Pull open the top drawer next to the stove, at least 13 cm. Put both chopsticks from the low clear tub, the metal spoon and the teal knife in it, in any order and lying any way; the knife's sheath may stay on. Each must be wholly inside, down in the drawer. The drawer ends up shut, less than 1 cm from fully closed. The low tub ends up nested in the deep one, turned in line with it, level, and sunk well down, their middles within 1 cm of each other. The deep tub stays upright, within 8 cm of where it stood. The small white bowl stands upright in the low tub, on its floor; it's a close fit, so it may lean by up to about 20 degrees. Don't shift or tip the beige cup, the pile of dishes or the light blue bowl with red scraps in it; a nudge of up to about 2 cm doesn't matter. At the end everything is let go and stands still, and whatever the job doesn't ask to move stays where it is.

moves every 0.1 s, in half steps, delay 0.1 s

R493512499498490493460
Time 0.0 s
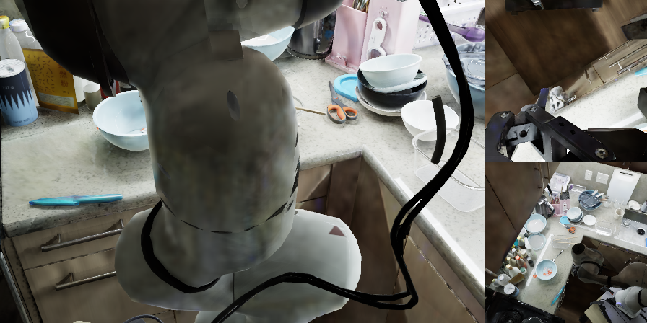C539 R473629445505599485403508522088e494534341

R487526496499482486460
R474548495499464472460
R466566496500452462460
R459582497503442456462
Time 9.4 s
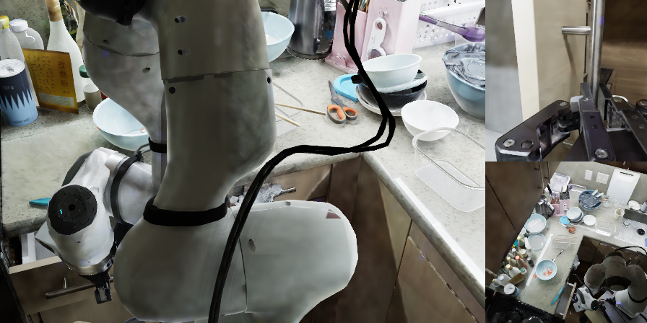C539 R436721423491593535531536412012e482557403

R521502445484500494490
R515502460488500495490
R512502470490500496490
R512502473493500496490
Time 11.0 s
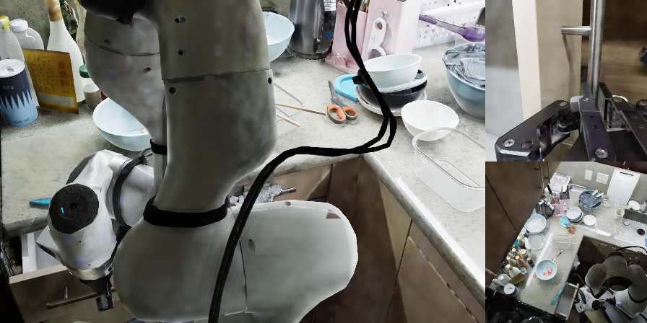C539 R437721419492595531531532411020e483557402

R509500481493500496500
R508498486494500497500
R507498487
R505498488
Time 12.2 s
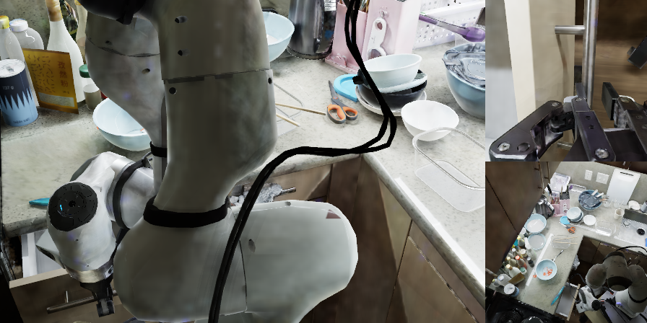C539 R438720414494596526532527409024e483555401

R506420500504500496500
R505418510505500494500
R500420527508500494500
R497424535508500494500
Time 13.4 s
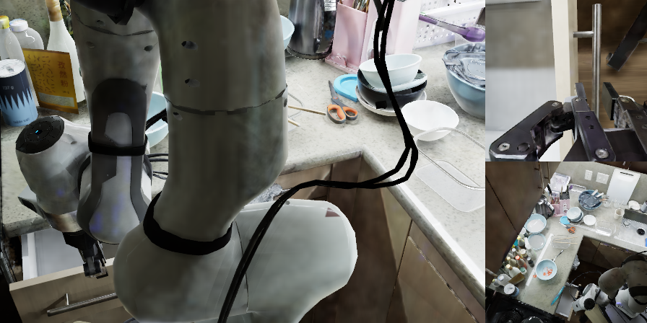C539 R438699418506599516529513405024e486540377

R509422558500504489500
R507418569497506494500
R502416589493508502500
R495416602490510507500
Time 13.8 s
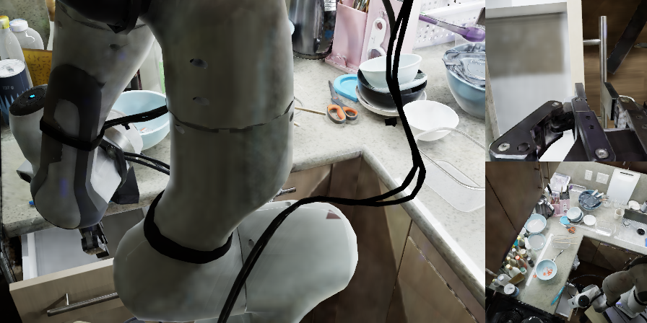C539 R440691425509599510525508404024e487538370

R487420619488512522500
R481426632484514535500
R480434639485514543500
R478440641485512546500
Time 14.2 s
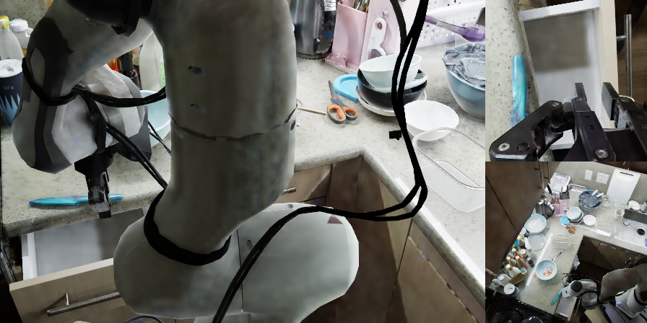C539 R440681442494600503515504401024e489537370

R473456617487508540500
R468466596488506533500
R467478559491502522500
R466482534493498513500
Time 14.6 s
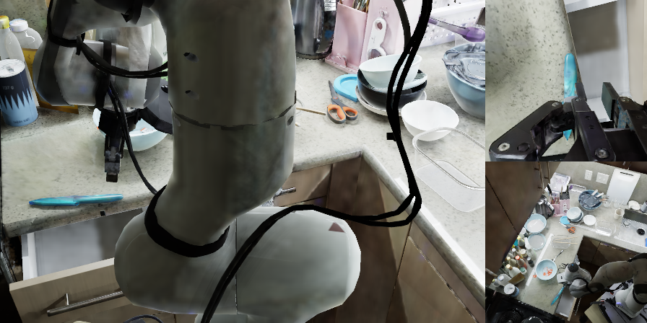C539 R440677457477597499508501400024e492539375

R470484518496496507500
R474482511497496506500
R476480508
R476480508
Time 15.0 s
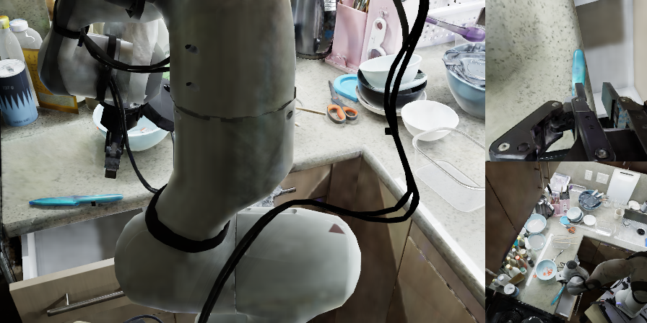C539 R439677458475597498509500400024e492540378

R479482508
R486488506
R493494502
hold
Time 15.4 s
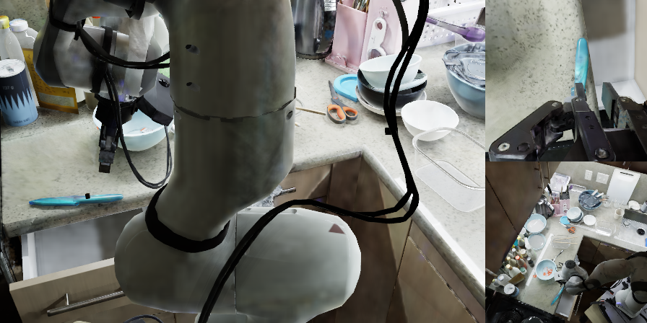C539 R436675459474596497510500401024e492540378

R503502497
R504502498
R504502498
R504502498
R504502498
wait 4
R494524497501500499514
R490546499501500499514
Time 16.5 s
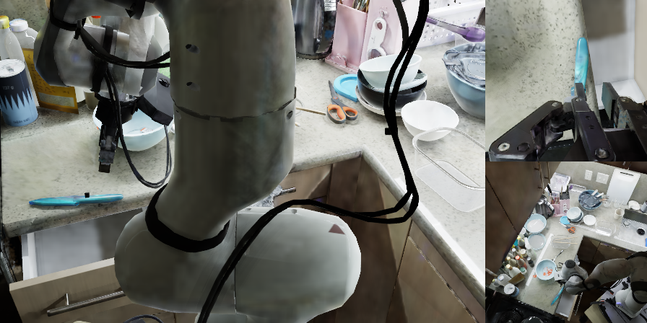C539 R436675459474596497510499401026e492540379

R482572502501502499512
R478592506
R476590508
R478580509
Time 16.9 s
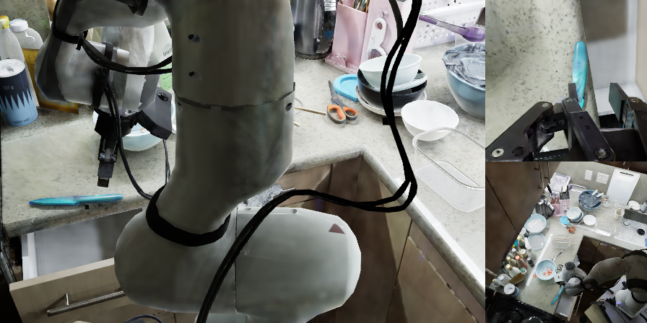C539 R434685457473596496510498401038e492543385

R479562514
R481548518506502497500
R484538520506504497500
R484536520506504497500
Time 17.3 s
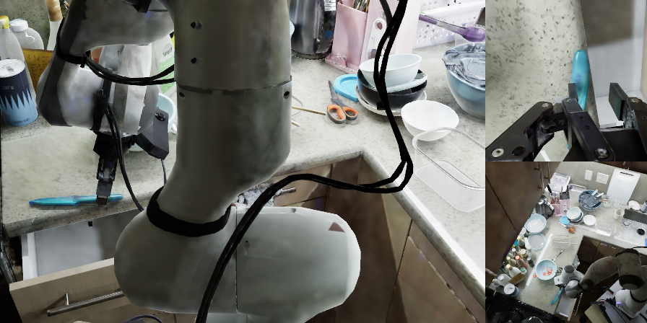C539 R432694457473596495511498401038e491547392

R488526519504504496500
R491518516
R494512516
R495506517506502497500
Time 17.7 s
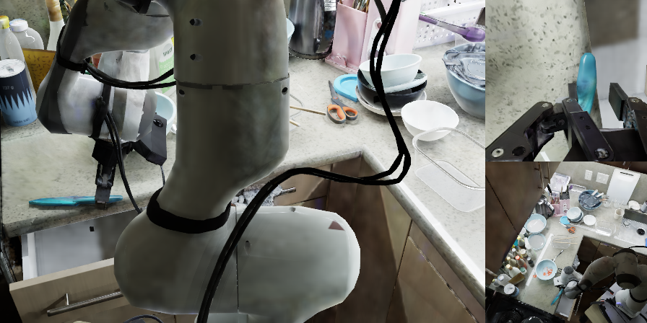C539 R431696457473596495511498401038e490549395

R495504517506502497500
R495504517506502497500
R496504513
R496504507
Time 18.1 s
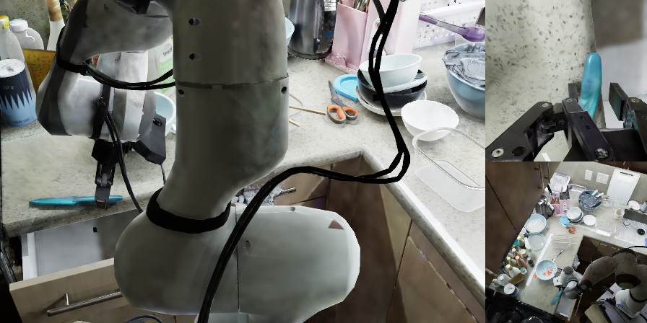C539 R431697458474596497510500401038e490549395

R499504504
hold
hold
hold
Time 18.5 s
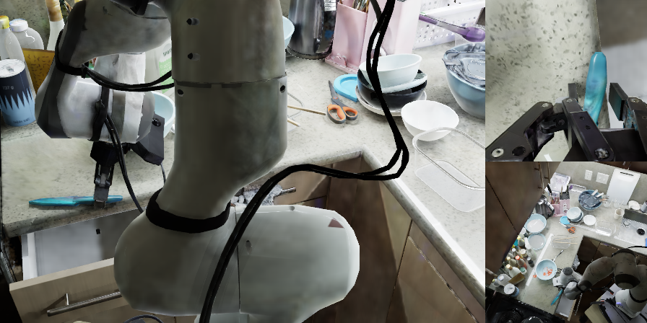C539 R430697459474597498510500400038e489550396

hold
hold
R500498500500500500462
R500498500500500500461
R501498499500500500465
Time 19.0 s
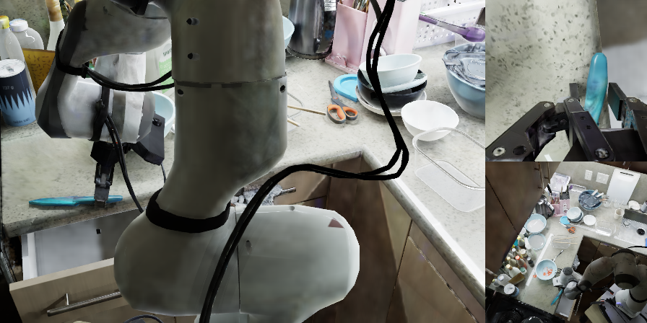C539 R430697459474597498509500400026e489550396

R500498497500500500474
R500498497500500500480
R500498497500500500481
R500498497500500500481
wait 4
R500474497
R500448497
R501410487500510497490
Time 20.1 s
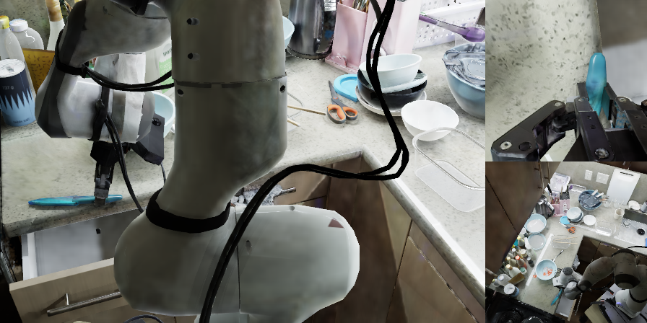C539 R430696460474597498510501400020e489548394

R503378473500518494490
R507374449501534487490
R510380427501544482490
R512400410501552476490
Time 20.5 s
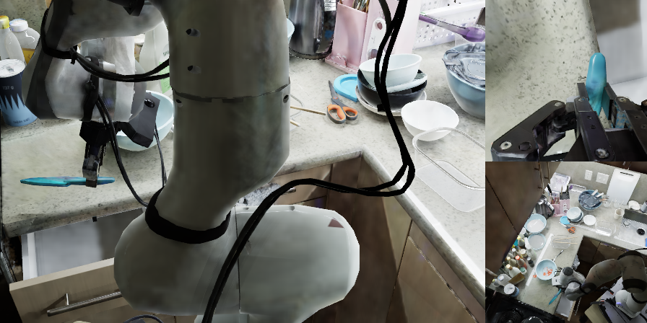C539 R428681458477597502496501400011e489542382

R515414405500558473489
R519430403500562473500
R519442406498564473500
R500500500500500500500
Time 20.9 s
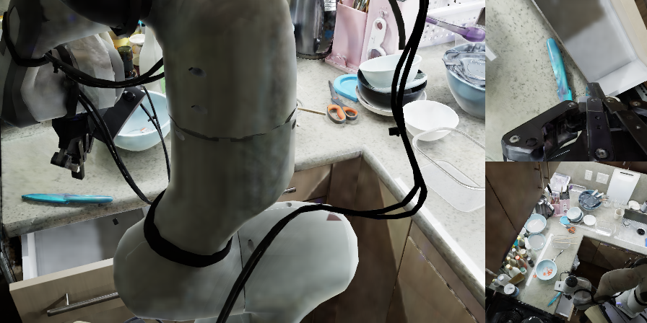C539 R427670444491599507466503406000e488537366

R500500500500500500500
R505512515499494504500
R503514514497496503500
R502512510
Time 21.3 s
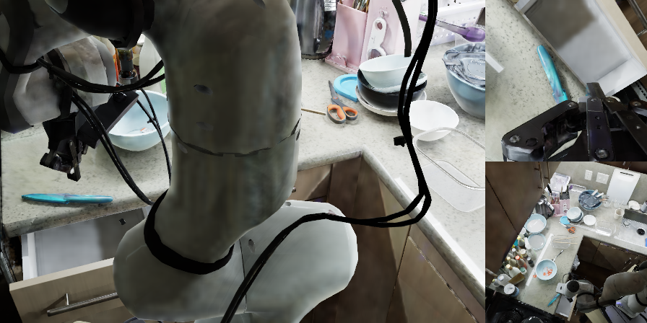C539 R427669443492599508464504407000e489536362

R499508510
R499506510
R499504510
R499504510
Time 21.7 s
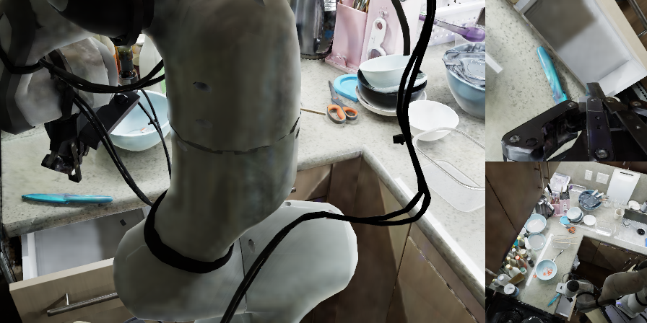C539 R427670444492599507465504406000e489536363

R499502507
R496502504
R496500502
R496500499
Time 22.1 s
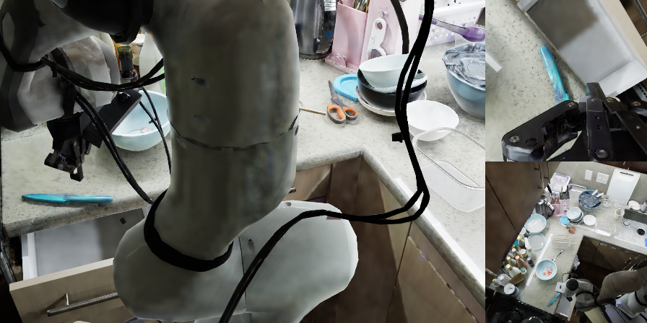C539 R427670445491599507466503406000e489536364

hold
hold
hold
R503506508502492504538
